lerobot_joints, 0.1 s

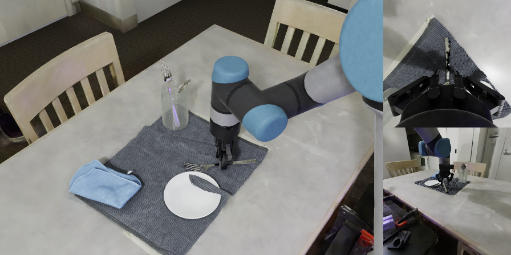R joints -201 -67 120 -143 -90 110, 515 -59 31, 1 0 -100, -75 66 -1, 34. Camera 161 497 803, 45 -54 -71, -77 -63 0
{"j1.pos": -201.5, "j2.pos": -67.3, "j3.pos": 120.4, "j4.pos": -143.3, "j5.pos": -90.0, "j6.pos": 109.7, "grip.pos": 40}

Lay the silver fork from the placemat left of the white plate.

{"j1.pos": -201.4, "j2.pos": -66.9, "j3.pos": 120.7, "j4.pos": -143.9, "j5.pos": -90.0, "j6.pos": 109.7, "grip.pos": 40}
